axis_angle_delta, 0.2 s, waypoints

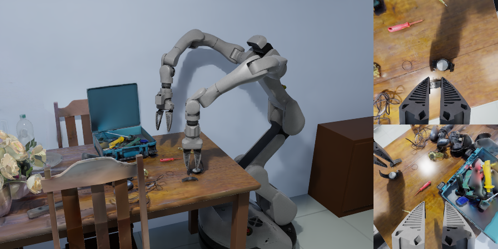R 573 -69 162, 15 17 -98, 73 -68 -1, 60. L 517 259 59, 0 -2 -100, -94 33 0, 35. Camera 1073 1679 850, -33 -88 -34, -94 35 0

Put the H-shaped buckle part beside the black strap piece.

right position: 0.0 0.1 0.0; rotation: -0.24 -0.10 0.97 0.1; gripper: 6.1
left position: 0.0 -0.8 -0.9; rotation: -0.01 0.00 -1.00 16.0; gripper: 2.7
